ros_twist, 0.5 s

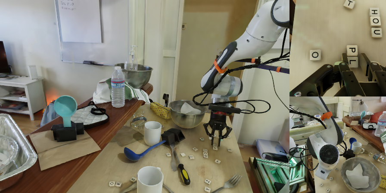R 270 -229 19, -1 53 -85, 100 1 0, 27. Camera 402 592 527, 26 -90 -35, -96 -29 4

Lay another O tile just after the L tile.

twist: {linear: {x: -0.010, y: -0.017, z: 0.030}, angular: {x: -0.06, y: 0.00, z: 0.00}}
gripper: {position: 0.038}
